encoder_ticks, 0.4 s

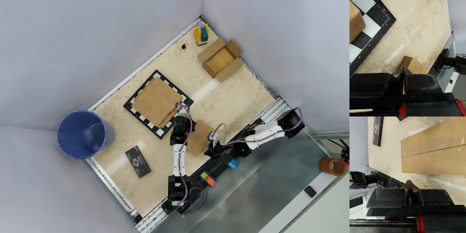R joints 81 69 27 -3 28 69, 100 -5 82, 56 54 -62, 18 -82 -55, 0. L joints -43 111 70 -8 26 -19, 277 -68 66, 12 -71 -69, -59 -61 53, 0. Camera 276 84 1353, 8 -7 -99, -66 -75 0
2968,2832,2360,2016,2370,2833,0,1564,3314,2843,1952,2346,1831,0

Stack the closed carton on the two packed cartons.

2655,2585,2212,2097,1993,2532,40,1512,2964,2453,2171,2028,1426,20
